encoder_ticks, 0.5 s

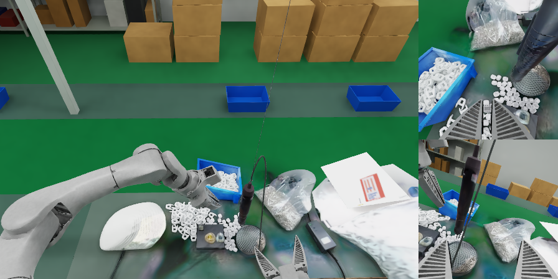R joints -156 6 5 -167 -20 -23 17, 357 -255 176, 92 1 -39, 13 -95 28, 119. L joints 4 33 81 -99 -68 64 -15, 535 -77 126, 17 -47 -87, -95 -32 -1, 13. Camera 33 -32 984, 70 -2 -72, -2 -100 1
268,2120,2102,146,1820,1786,2244,119,2094,2427,2969,920,1269,2782,1877,13

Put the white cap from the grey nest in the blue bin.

268,2120,2102,146,1820,1786,2244,119,2083,2406,2972,976,1201,2768,1949,8
